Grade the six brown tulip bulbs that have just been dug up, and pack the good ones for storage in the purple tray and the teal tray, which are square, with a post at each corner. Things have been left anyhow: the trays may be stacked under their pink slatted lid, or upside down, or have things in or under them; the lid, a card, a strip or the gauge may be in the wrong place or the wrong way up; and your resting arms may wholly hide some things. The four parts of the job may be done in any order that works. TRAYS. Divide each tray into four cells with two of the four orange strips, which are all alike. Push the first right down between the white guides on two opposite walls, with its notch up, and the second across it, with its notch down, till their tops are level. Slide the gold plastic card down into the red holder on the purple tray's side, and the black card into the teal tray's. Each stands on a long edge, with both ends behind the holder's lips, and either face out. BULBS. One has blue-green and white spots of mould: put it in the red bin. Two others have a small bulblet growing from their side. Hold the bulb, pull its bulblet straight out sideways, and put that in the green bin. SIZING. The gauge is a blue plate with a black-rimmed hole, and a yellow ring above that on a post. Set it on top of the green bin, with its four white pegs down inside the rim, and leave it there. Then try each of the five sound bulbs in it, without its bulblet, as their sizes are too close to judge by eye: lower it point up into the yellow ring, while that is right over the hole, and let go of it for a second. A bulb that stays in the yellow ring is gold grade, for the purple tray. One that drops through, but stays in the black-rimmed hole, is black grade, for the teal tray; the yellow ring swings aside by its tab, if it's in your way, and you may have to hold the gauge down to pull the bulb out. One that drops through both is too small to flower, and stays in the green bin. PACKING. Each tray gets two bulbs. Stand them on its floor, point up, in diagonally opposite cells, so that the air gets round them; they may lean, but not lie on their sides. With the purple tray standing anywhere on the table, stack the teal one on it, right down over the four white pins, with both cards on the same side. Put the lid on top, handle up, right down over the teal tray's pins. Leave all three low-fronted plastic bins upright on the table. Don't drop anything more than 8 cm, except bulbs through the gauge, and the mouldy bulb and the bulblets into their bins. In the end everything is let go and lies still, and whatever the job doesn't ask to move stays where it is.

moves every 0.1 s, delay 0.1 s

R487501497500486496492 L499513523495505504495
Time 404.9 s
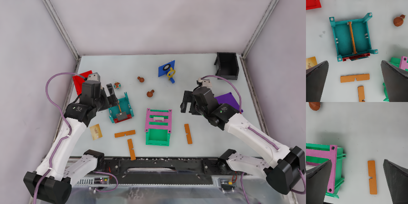C561 R540701354487568572598520499083 L439693357497569573597484520083

R474502494500472492492 L498526546490510508495
R462503491500459489485 L498536567486514511493
R453499491502451488491 L499536581487518512500
R449491492504447490485 L500529583491521510493
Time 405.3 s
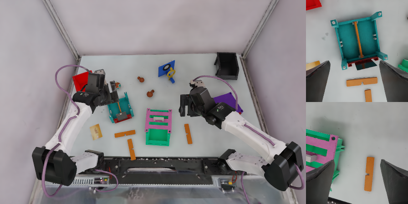C561 R535705351478573565597512519071 L438705367494580559599495516077

R447487493505446491491 L500517584496522507495
R448489491505445491485 L499517586496522506492
R450492488504445490491 L498524583493523505495
R452494486503445490485 L498529578490523504492
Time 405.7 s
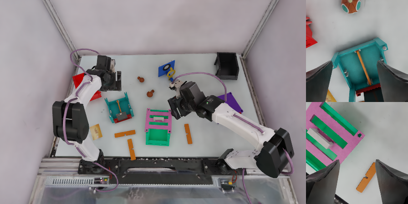C561 R521705349459576550578502562054 L438716393497587549600504498068

R454495484502445489491 L497532572487523504495
R455495484502445490485 L497521544490517502500
R457496482501445489491 L497510516493512501500
R471496483501459493493 L497499491494507500500
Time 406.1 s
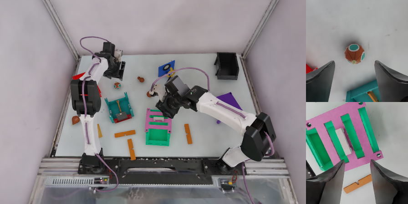C561 R507705346449582526539495592038 L438727417502591541598507480062

R485496485500473496500 L498490493498504499500
R497496487500486499500 L498488498500503498500
R498493491500492501500 L499488501502502498500
R496491494500494502500 L499488502502501498500
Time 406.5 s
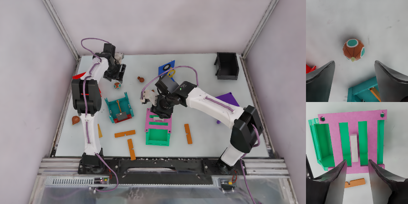C561 R503707343450585513514493599034 L438729414503593536597506476062

R495491495500496503500 L499489503
R495491496500497503500 L500490502
R495492498500498502500 L500491502
R496494498 L500494500
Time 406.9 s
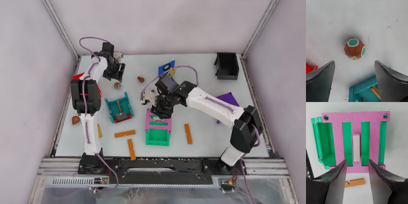C561 R503706342448585511511494599034 L438728414504593536597505475062

R498495499 L500495500
L500496500
hold
hold
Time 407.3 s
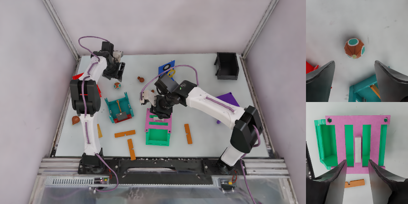C561 R502705342447584510509494599034 L438726415505592538597505475062

L500503500
L500503500
L500503500
L500503500
L500502500
L500502500
L500502500
L500502500
L500502500
L500502500
L500502500
L499502500
L499514500
L499524500
L499529500
L499532499
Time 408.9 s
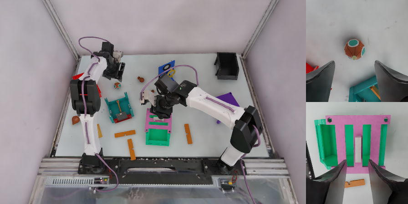C561 R502705341447584510509494599034 L438726415505592538597505475062

L499529502
L499527503
L499526502
L499524501
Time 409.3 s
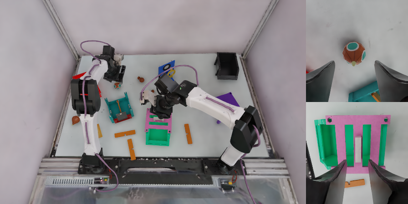C561 R502705341447584510509494599034 L438732415505592539597505475062

L499525500
L499526499
L499529498497500500500
L498531497496500500500
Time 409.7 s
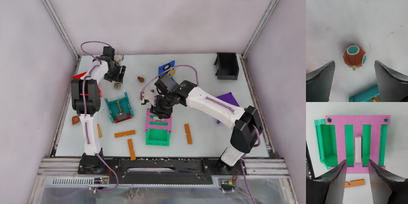C561 R502705342447584510509494599034 L438733415505591540597506475062

L498529497496501500500
L499526496496500500500
L499523495496500500500
L499521496496500500500
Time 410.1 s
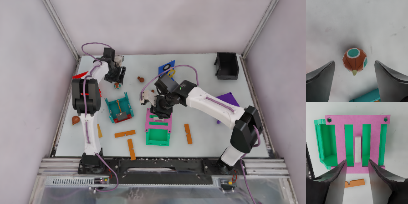C561 R502705342448584511510493599034 L438736416505592540597506476062

L499521495496501500500
L499521495496501500500
L499519495497500500500
L499513496
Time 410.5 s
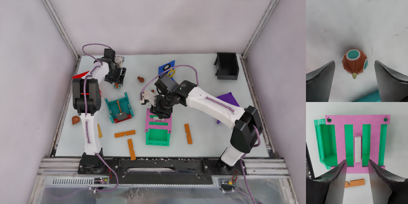C561 R502705342448584511510493599034 L438739415505592538597505476062

L500505500
L501498503
L501497503
L501497502
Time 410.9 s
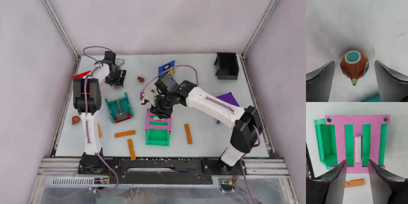C561 R502705342448584511510493599034 L438742414505593537597505476062

L501497501
L500498500
L500497500
L500498500
L500498500
L500498500
L500498500
L500498500
L500498500
L500498500
L500498500
L500498500
L500498500
L500498500
L500498500500500500460
L500498500500500500460
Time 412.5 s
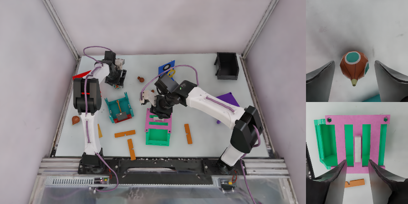C561 R502705342448584511510493599034 L438742414505593537597505475057

L500498500500500500460
L500498500500500500460
L500498500500500500460
L500498500500500500460
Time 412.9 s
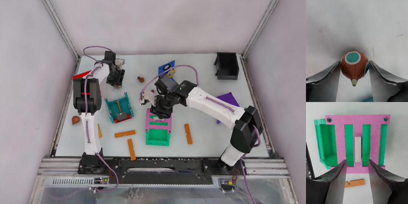C561 R502705342448585511510493599034 L438742414505593537597505475043

hold
L500498501
L500498501
L500498501
L500498501
hold
L500498501
L500498502
L500498502
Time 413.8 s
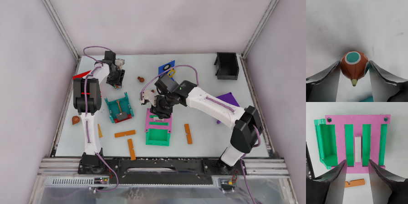C561 R502705342448585511510493599034 L438742414505593536597505475043

L500499502
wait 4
L501492503
L501485504
L500477504
L500475500
L492463493498506501490
L483449488497511501490
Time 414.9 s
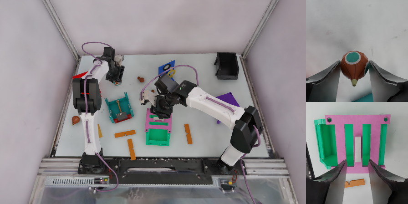C561 R502705342448585511510493599034 L438735417505592539597505475043

L468439485498515501490
L457435482499517501490
L453451477498516501490
L455468474496515501490
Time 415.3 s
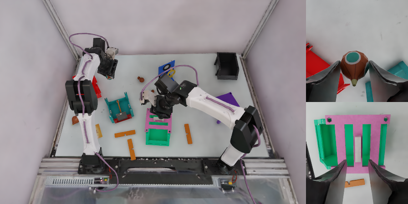C561 R502705342448585511510493599034 L428719417508591540593507465043

L461483474495515500490
L478493478494512499490
L477498482496511499490
L475503484497511499490
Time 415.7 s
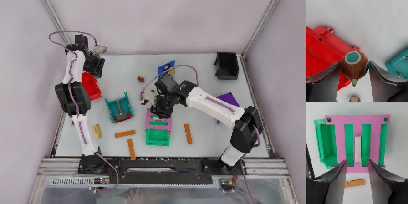C561 R502705342448585511510493599034 L414712412511592538590507456043

L470507484497511499490
L473507486497508499490
L478512488497507499490
L487515490497507498490
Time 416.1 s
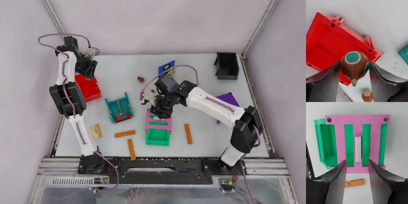C561 R502705342448585511510493599034 L404712409512592537587508451043

L491518492497506498490
L492521491497505497490
L492522491496504497490
L494521493496503497490
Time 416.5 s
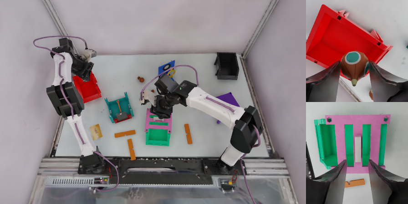C561 R502705342448585511510493599034 L399713408514592536584509447043

L496517495497503498490
L498519496497503497490
L498521495497503497490
L497522494496502497490
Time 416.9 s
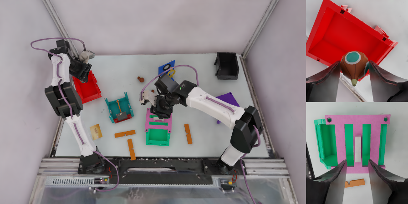C561 R502705342448585511510493599034 L396714407514592537583509445043

L499522494496502497490
L501519495496501497490
L504518496496501497490
L505518496496501497490
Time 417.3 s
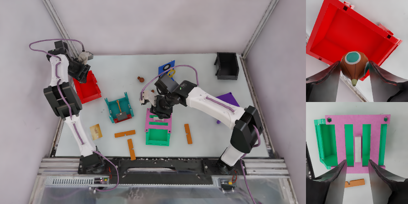C561 R502705342448585511510493599034 L395715407514592537583510445043

L505518495495501497490
L505518495495501497490
L505516495496501497490
L504515496496501497490
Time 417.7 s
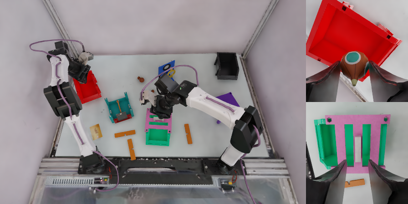C561 R502705342448585511510493599034 L395716406515592536582509444043

L503512498497500498490
L501506500
hold
L500497500
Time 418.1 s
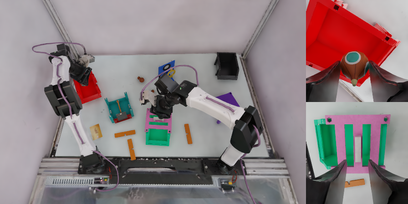C561 R502705342448585511510493599034 L396720405517593533582505443043

L500497501
L500497500
L500497500
L500497500
L500497500
L500497500
L500497500
L500497500
L500497500
L500497500
L500497500
L500497500
L500497500
L500497500
R497513501 L500508500
R495525502501500501500 L500519501
R493532502 L499529501
R490532504 L498531504
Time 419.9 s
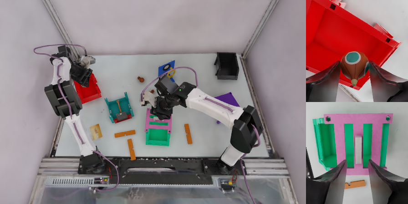C561 R503709341448585510510494599034 L396724404518593531582504443043

R487524506502500503500 L497519507503500501514
R486522506502500503500 L497509508504500501513
R489519504 L497493507503500501513
R491515502 L498487504
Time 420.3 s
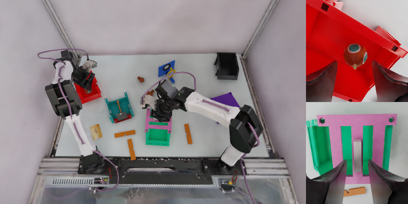C561 R502714342446584512510493599034 L396730404518593532582504443054

R492511501 L499485502
R493510500 L499481502
R495510499 L499481501
R495511498 L500483499
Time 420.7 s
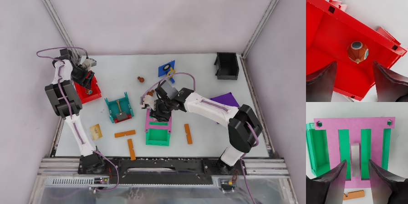C561 R500715343445583513511492599034 L396728406517593533582505443055

R497510498 L500484499
R498506499 L500484499
R500502500 L500483499
L500484499
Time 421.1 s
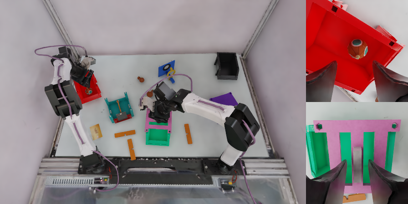C561 R499718342446584511510493599034 L396724406517593534582505443055

L500488499
L500491499
L500493499
L500495499
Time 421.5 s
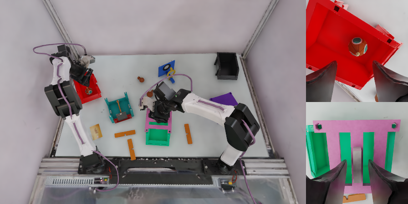C561 R499718342446584511510493599034 L396722406517593533582505443055

L500495500
L499496501
L499497501
L500500500
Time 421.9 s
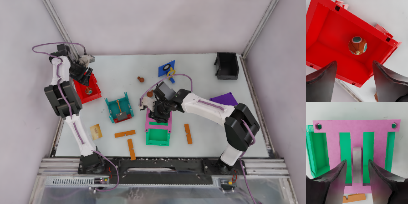C561 R499718342446584511510493599034 L396720406517593534582506443055

L500503499
L500504499
L500504500
L500504500
L500504500
L500504500
L500504500
L500504500
L500503500
L500503500
L500503500
L500503500
L500503500
L500503500
L500503500
L500503500
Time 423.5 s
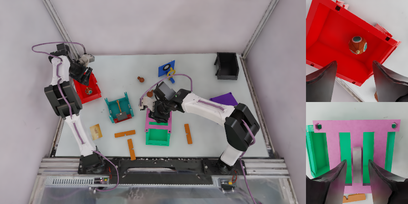C561 R499718342446584511510493599034 L396720406517593534582505443055

L500502500
hold
hold
hold
R500500500500500500466
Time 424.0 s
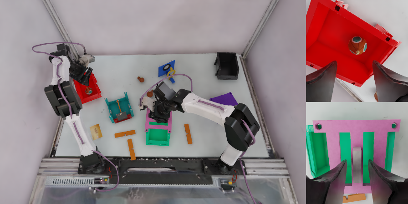C561 R499718342446584511510493599034 L396720406517593533582505443055

R500500500500500500466
R500500500500500500478
R500500500500500500489
R500500500500500500489
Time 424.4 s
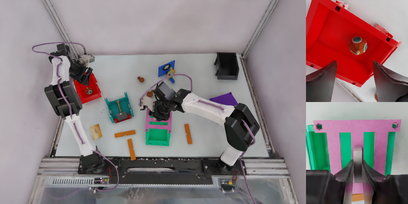C561 R499718342446584511510493599012 L396720406517593533582505443055

R500500500500500500489
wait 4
R499491501
R498482502
R498474502
R497468502
R516473519500507500490
R536478536500514499490
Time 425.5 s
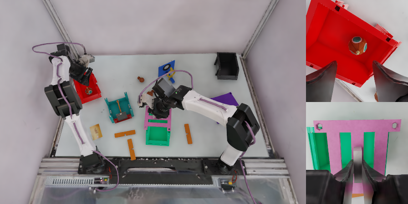C561 R499712343446583512510493599012 L396720406517593533582505443055

R551485552500521499490
R559488562500524500490
R556491561501523501490
R552494559502522501490
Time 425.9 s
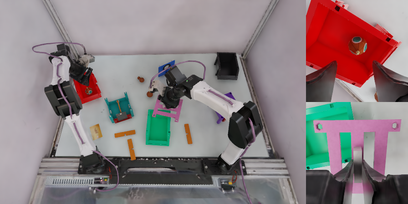C561 R513709359451585521531494595012 L396720406517593533582505443055

R550502558502521501490
R550511559500521500490
R550518561500522500490
R549520565501522501490
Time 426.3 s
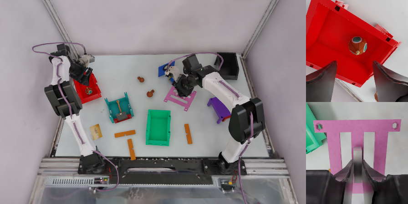C561 R531710376458585532553494585012 L396720406517593533582505443055

R548521566503522501490
R548521566504522501490
R547524567504522501490
R547526566504523501490
